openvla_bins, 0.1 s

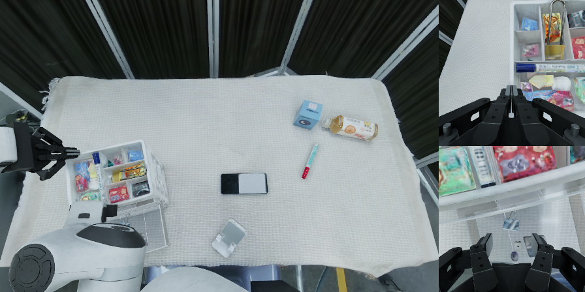R -283 231 651, -8 18 98, 100 1 8, 53. L -382 19 620, 41 1 91, 22 97 -11, 1. Camera 851, 1 -36 -93

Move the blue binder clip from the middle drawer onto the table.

127 129 135 127 128 129 161 128 128 128 128 128 128 0
